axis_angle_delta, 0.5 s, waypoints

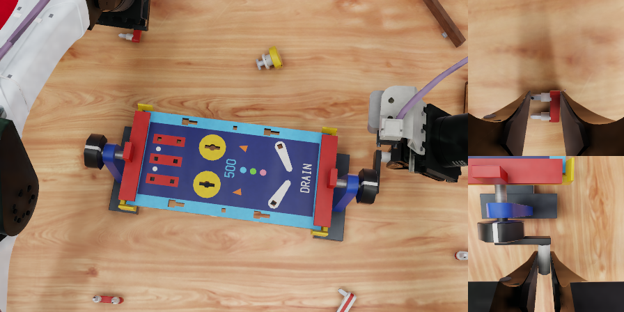R 307 -206 108, 9 63 -77, 99 -12 1, 13. L 562 168 19, 49 -7 -87, -15 -99 0, 34. Camera 148 -1 755, 24 0 -97, 0 -100 0

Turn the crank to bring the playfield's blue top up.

right gripper: 0.7
left position: -1.0 -1.2 5.3; rotation: -0.12 -0.28 -0.95 0.9; gripper: 0.0
